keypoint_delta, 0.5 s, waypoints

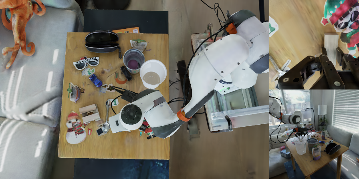R -6 1218 93, 0 100 0, 89 0 -46, 24. Camera 1235, 0 98 20, 100 0 0

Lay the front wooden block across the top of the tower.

R496468501520500488479500512
